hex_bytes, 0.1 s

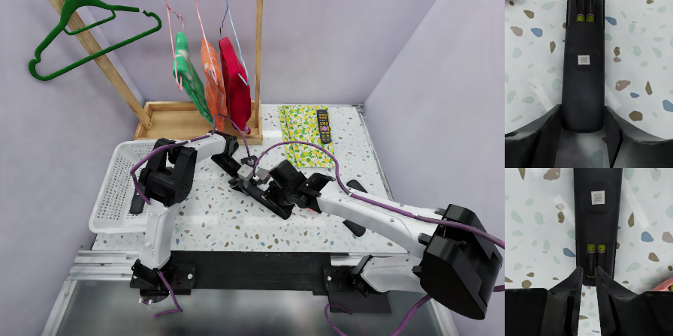R 98 648 194, -32 92 20, 57 2 82, 13. L -1 684 274, 74 44 -52, -56 -2 -83, 46. Camera 703, 0 88 47, 100 0 0

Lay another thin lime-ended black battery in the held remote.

7ED7FF816803807808F66800800800800800800FF3
